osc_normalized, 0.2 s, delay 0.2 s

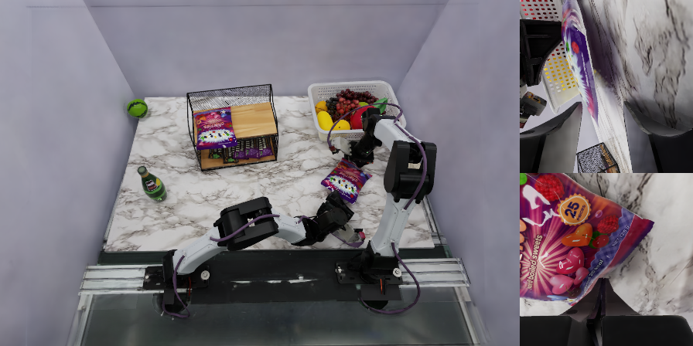R 394 -344 26, 5 18 -98, 99 -10 3, 0. L 253 -229 28, 68 -63 -38, -27 26 -93, 43. Camera -180 47 954, 51 -1 -86, -2 -100 0

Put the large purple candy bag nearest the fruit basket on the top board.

[0.000, 0.000, 0.000, 0.000, 0.000, 0.000, 1.00, 0.048, -0.032, 0.019, 0.000, 0.000, 0.000, -0.03]
